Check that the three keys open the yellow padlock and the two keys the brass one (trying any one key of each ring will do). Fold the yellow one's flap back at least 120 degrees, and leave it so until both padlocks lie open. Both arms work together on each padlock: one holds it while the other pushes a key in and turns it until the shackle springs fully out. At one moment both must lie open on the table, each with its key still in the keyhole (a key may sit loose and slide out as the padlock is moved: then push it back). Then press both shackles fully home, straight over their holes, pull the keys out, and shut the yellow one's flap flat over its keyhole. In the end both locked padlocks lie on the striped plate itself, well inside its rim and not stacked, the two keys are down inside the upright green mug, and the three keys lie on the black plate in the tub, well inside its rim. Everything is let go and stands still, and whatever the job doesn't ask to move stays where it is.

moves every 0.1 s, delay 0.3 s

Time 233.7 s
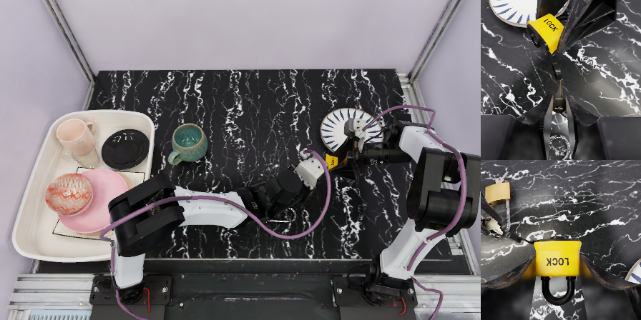C560 R555714369410538520525507597048 L543711353573537557562500421018

R501504499 L503490502502500496490
R501504499 L503490502502500497490
R501504499 L503490502502500497490
R501504499 L503490502501500497490
R500504498 L502492502
R500504497 L502493501
R500504497 L502493501
R500504497 L502494501
R500503498 L501494501
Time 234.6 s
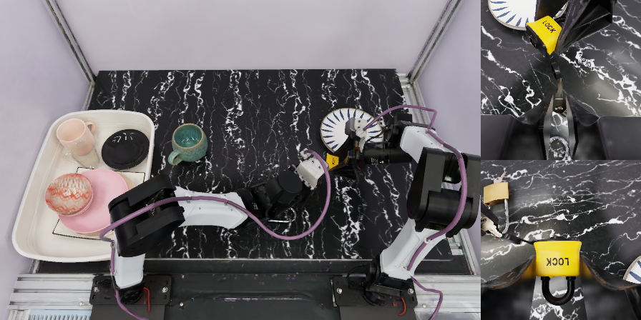C560 R556714370410539521526507596048 L544711352574536557561500421018

R500503498 L502494501
R500503498 L501494501
R500503498 L501494501
R499503498 L501494501
R499503498 L501494501
R499502498 L500496498
R499502498 L498497495501499500490
R499502498 L497499491
R499502498 L495500489500498501490
R499502499 L494501492
L494501493
R500502501 L496501494
R500502501 L498501493
R500502501 L501501492
R500502502 L503501491
